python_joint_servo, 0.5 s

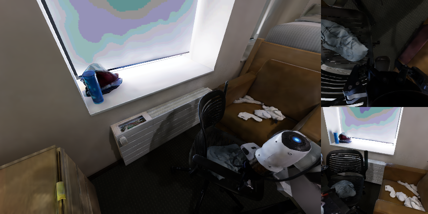R joints 56 40 5 -131 -40 174 51, 186 465 -94, 4 6 -100, -74 67 1, 88. Camera 25 890 570, 74 -15 -66, -18 -98 2
arm.servo_j([0.985, 0.692, 0.091, -2.288, -0.703, 3.038, 0.891])
arm.gripper.move(0.088)

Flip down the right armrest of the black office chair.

arm.servo_j([0.962, 0.673, 0.115, -2.290, -0.685, 2.992, 0.871])
